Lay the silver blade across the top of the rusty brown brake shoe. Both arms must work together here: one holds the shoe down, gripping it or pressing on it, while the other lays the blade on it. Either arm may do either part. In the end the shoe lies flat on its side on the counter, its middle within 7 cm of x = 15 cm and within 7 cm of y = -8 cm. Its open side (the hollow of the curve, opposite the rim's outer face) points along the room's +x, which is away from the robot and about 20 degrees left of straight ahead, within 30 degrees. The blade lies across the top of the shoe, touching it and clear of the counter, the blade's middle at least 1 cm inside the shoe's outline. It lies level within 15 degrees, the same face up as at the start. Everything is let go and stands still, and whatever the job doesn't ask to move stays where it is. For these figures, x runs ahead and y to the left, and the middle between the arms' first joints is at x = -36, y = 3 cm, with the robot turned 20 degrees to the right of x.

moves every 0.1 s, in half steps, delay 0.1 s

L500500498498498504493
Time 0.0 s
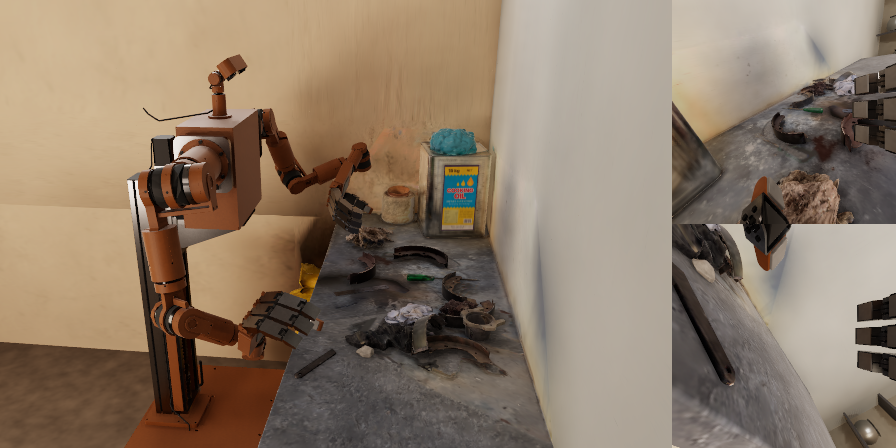C520 R484686577592539489511502599114e394683590 L531680789593535491502468405121e461666830

R500504502 L498502498499498506493
R500504502 L497500494493496513500e493490523
L497500490490492519500e489486529
L496498486489490523500
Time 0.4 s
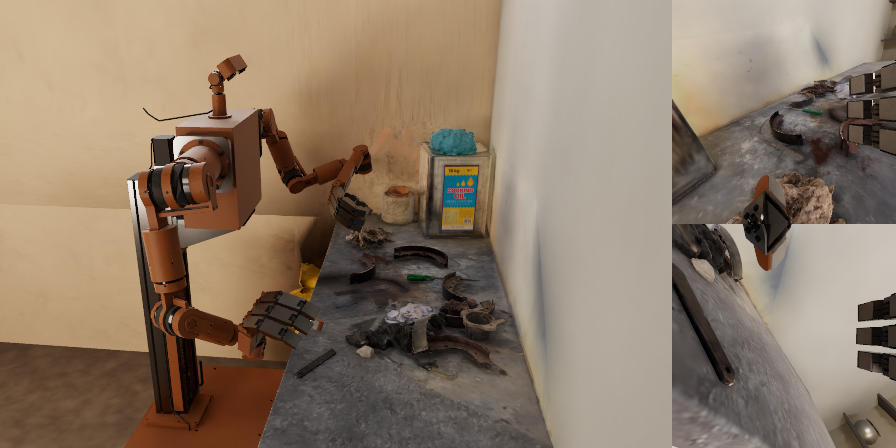C520 R484686577592539489511502599114e394683590 L531680787591541492508464407114e461665830

L498496484485488528500
L496498482483488528500
L498496482485488526500e494500505
L498498482485488528500e491500507
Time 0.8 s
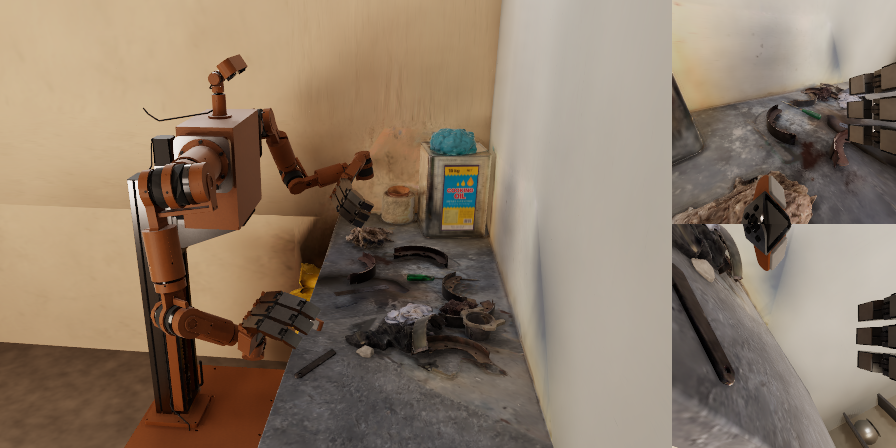C520 R484686577592539489511502599114e394683590 L531679783581558495525457413115e462666829

L498498484485488530500
L498496482485488528500
L498498482485488526500
L498498482483486528500
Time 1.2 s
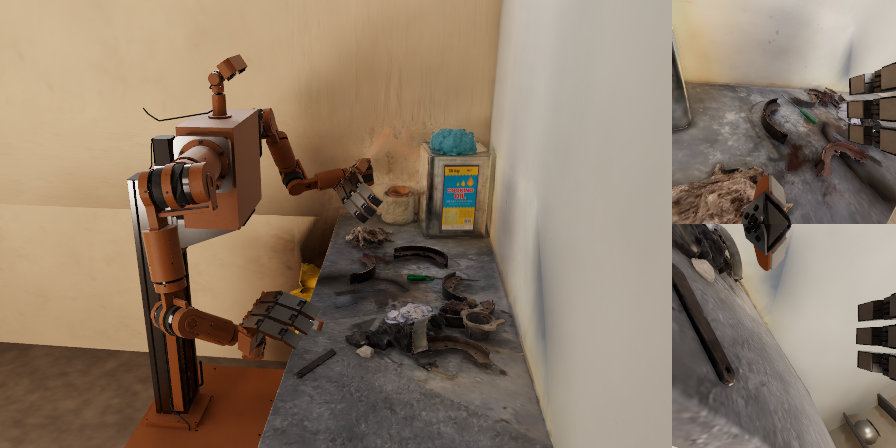C520 R484686577592539489511502599114e394683590 L532677779567574494543454422115e461667827

L498498482483486528500
L498498482485488528500
L498498482485488528500
L500498482485488528500
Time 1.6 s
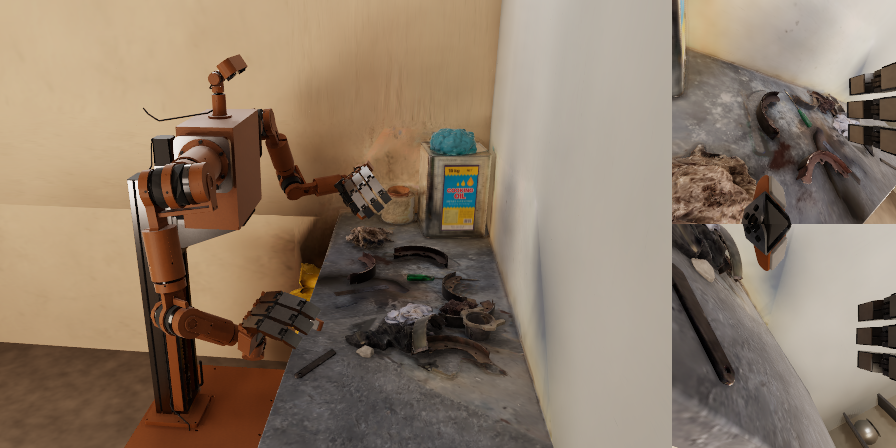C520 R484686577592539489511502599114e394683590 L532676775550586489561456434115e459670822

L498498482485488528500
L498498482485486528500
L498500482485486528500
L498500484485488528500
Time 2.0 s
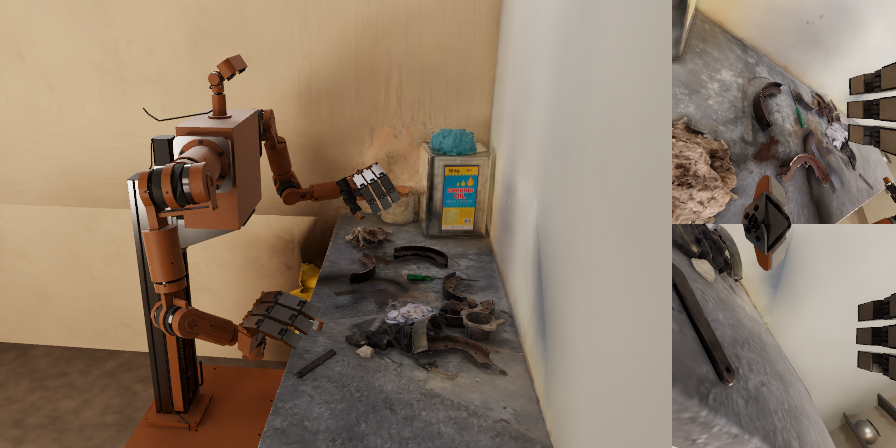C520 R484686577592539489511502599114e394683590 L532675771532593482576464446115e456674817

L498498482485488528500
L498498482485486528500
L498500482485486528500
L498500482485488528500
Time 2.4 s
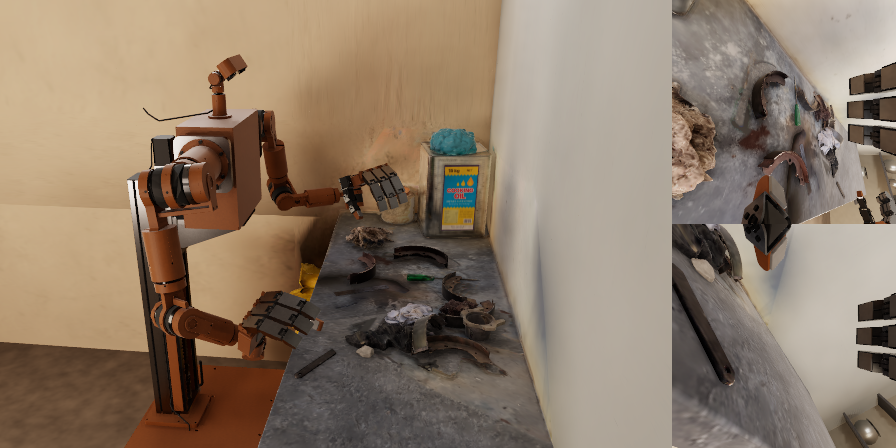C520 R484686577592539489511502599114e394683590 L532674767513595472588475458115e450677812

L498500482485488528500
L498500480487486526500
L498502480487486526500
L498506478494488519500
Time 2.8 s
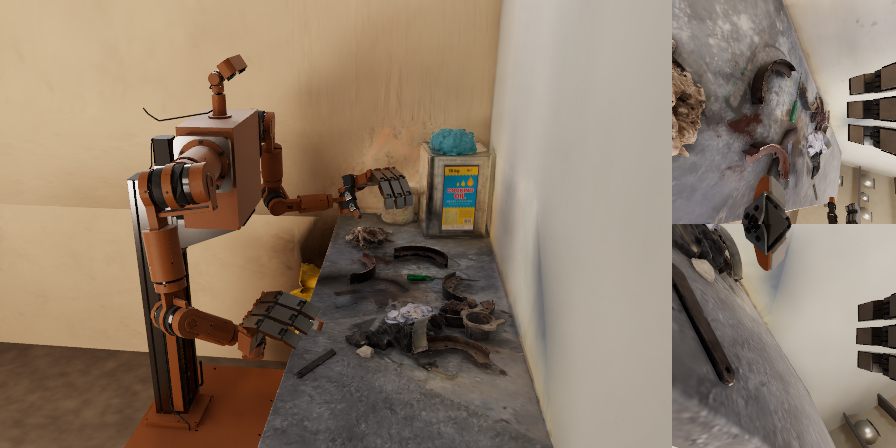C520 R484686577592539489511502599114e394683590 L533673762497592461595490470115e444680805

L499512474502490514500
L498510478505492509500
L498512480510494503500
L498516478514494500500
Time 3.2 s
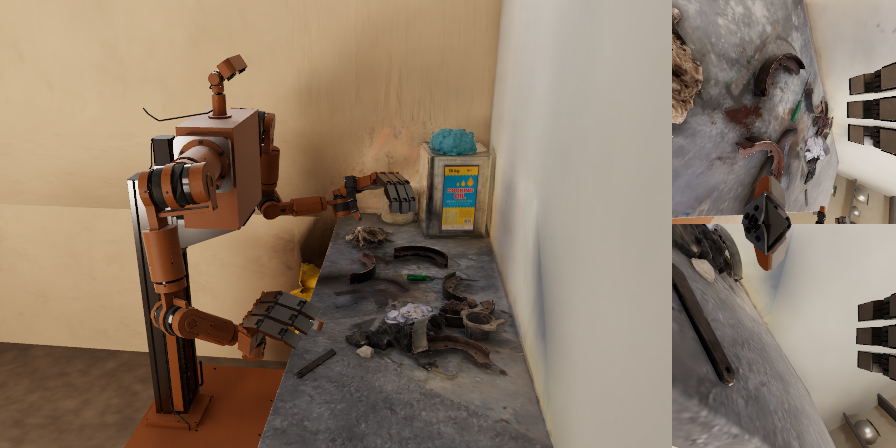C520 R484686577592539489511502599114e394683590 L533674758492591460598499478115e438682800

L497518476514494500500
L496516478514494500500
L496516478514494498500
L497518476516494498500
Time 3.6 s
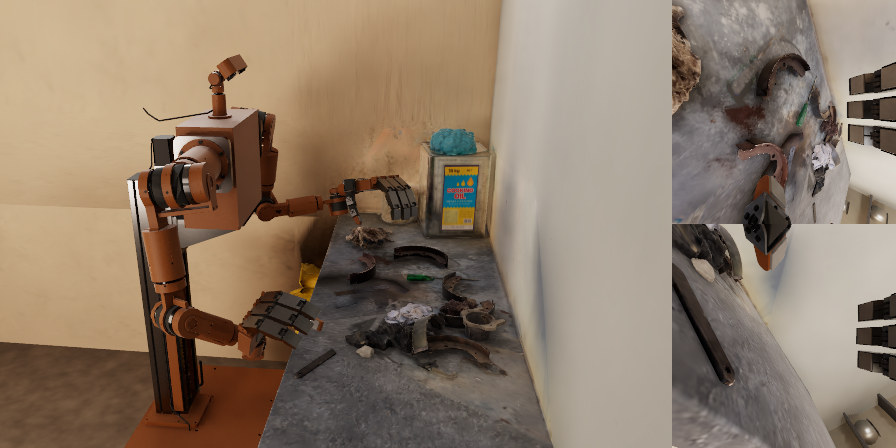C520 R484686577592539489511502599114e394683590 L533677753494595468599501483115e434683797

L497518476518494498500
L498520478518494498500
L496514484512498499500
L496514482512498499500
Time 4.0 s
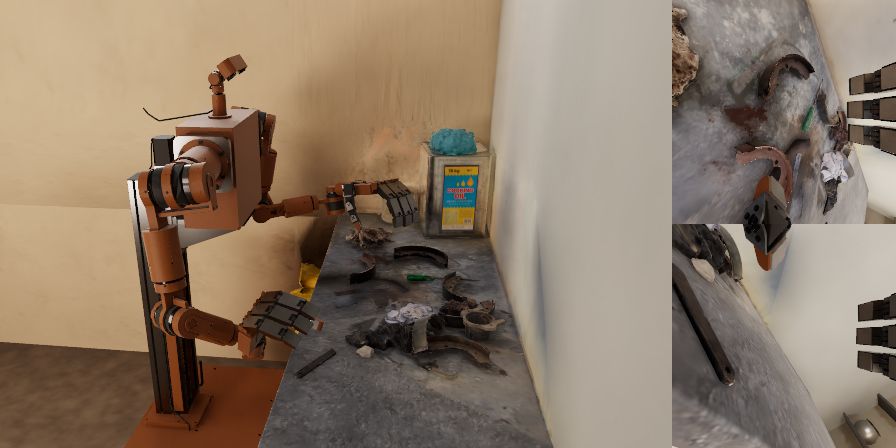C520 R484686577592539489511502599114e394683590 L534680748496598478599501488115e430683793

L498516478516494496500
L497518476518494496500
L498520478518496498500
L496516484514496498500
